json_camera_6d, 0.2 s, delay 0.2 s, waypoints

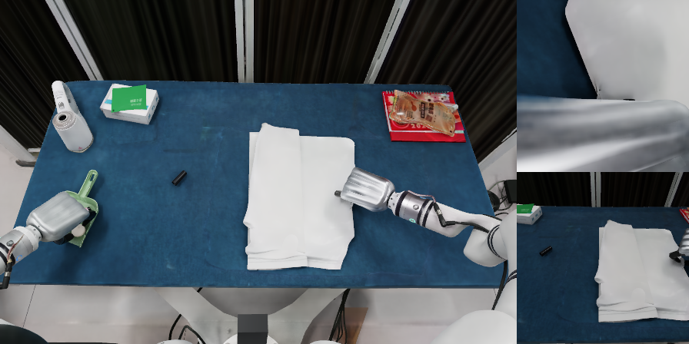R 237 69 913, -11 46 88, -92 -39 9, 9, tips -18 98 106, -37 112 135, -42 82 97, -58 80 90, -63 82 58. L -431 138 863, -1 49 87, 64 -67 38, 29, tips 7 92 121, 23 116 143, 29 82 92, 42 78 76, 60 72 74. Camera 842, 1 -48 -88
{"right": {"position": [0.237, 0.069, 0.913], "rotation": [-0.384, 0.800, -0.460, -0.917, -0.390, 0.087], "gripper": 0.009, "thumb": [-0.018, 0.098, 0.106], "index": [-0.037, 0.112, 0.135], "middle": [-0.042, 0.082, 0.097], "ring": [-0.058, 0.080, 0.090], "little": [-0.063, 0.082, 0.058]}, "left": {"position": [-0.431, 0.138, 0.863], "rotation": [-0.770, -0.561, 0.302, 0.637, -0.669, 0.382], "gripper": 0.029, "thumb": [0.007, 0.092, 0.121], "index": [0.023, 0.116, 0.143], "middle": [0.029, 0.082, 0.092], "ring": [0.042, 0.078, 0.076], "little": [0.060, 0.072, 0.074]}}

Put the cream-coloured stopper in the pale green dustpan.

{"right": {"position": [0.237, 0.069, 0.914], "rotation": [-0.384, 0.801, -0.459, -0.917, -0.390, 0.086], "gripper": 0.000, "thumb": [-0.018, 0.098, 0.106], "index": [-0.036, 0.111, 0.135], "middle": [-0.042, 0.082, 0.097], "ring": [-0.058, 0.080, 0.090], "little": [-0.063, 0.082, 0.058]}, "left": {"position": [-0.432, 0.139, 0.864], "rotation": [-0.773, -0.559, 0.300, 0.634, -0.670, 0.386], "gripper": 0.041, "thumb": [0.007, 0.091, 0.122], "index": [0.023, 0.118, 0.144], "middle": [0.029, 0.082, 0.092], "ring": [0.042, 0.078, 0.076], "little": [0.060, 0.072, 0.074]}}
